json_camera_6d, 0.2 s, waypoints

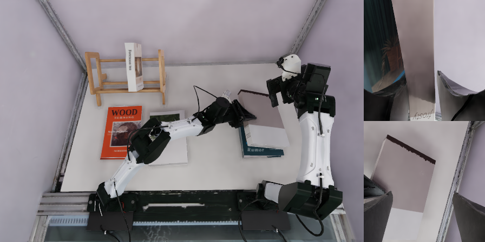R 369 -113 801, -6 -43 90, 91 -40 -13, 81. L 294 -11 952, 89 -16 42, 30 -48 -83, 31. Camera 965, -4 -48 -88
{"right": {"position": [0.369, -0.113, 0.801], "rotation": [-0.413, -0.814, -0.409, 0.909, -0.395, -0.131], "gripper": 0.081}, "left": {"position": [0.294, -0.011, 0.952], "rotation": [-0.332, -0.865, 0.377, 0.298, -0.475, -0.828], "gripper": 0.031}}

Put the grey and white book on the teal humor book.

{"right": {"position": [0.369, -0.113, 0.801], "rotation": [-0.412, -0.814, -0.409, 0.909, -0.395, -0.130], "gripper": 0.081}, "left": {"position": [0.297, -0.008, 0.948], "rotation": [-0.328, -0.867, 0.375, 0.305, -0.473, -0.827], "gripper": 0.012}}
